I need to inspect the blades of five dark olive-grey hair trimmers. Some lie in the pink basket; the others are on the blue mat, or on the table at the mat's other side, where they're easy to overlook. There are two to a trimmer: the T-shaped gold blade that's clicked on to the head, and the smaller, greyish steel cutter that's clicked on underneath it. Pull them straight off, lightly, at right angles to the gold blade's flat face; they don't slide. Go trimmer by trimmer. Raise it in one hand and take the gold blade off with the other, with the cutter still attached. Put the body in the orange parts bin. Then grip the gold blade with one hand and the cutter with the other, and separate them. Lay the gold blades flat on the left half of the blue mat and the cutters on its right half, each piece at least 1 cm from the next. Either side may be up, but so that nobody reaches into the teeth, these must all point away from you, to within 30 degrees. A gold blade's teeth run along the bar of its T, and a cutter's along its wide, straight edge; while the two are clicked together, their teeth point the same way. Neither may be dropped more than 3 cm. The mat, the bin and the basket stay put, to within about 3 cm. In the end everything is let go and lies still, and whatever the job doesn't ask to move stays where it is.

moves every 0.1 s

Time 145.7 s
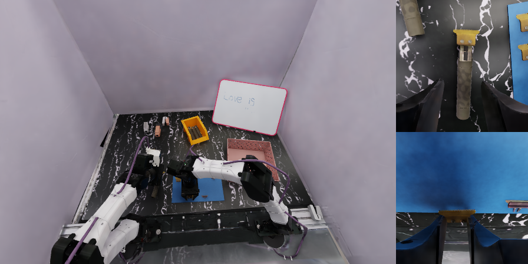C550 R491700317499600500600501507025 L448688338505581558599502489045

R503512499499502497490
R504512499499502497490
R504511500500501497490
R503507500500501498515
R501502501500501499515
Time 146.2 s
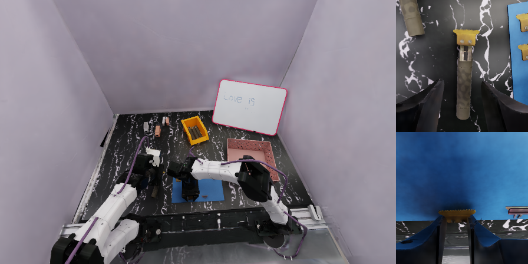C550 R492703317501600499600499505031 L448688338505581558599502489045

R500499501501500500514
hold
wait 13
R499497502 L501504500500501500500
R498494502501500502500 L501508500
R497486502502500504500 L502519500500503500500
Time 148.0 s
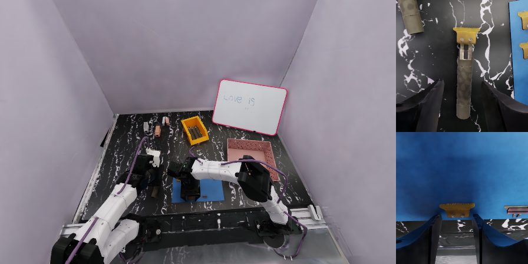C550 R492703317502600500600498505039 L448690337505582557599502489045

R495478503503500506500 L502527501500503500500
R495468504503500508500 L503530504501503499500
R497458503502501508500 L504528507503503499500
R503455505501501508500 L505517510505503498500
R508455508500502508500 L505509511506502498500
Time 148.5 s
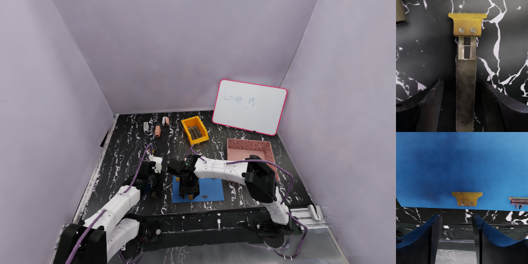C550 R489696318493600504600506505039 L447701335504583555599503487045

R514460513498503508500 L505503511505502498500
R519464516497503507500 L504503506503502498500
R524469517495503507521 L503503503
R524472515494502507521 L503503501
R523472512493501508515 L502503501
